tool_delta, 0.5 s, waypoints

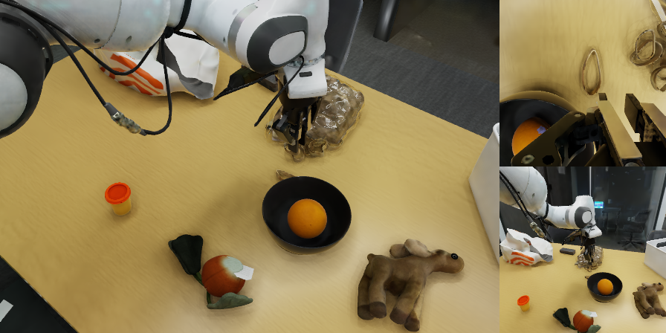R 106 627 617, 8 99 -7, 64 1 77, 23. Camera 735, 1 75 66, 100 -1 0

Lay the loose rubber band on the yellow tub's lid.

R513489573497482482499
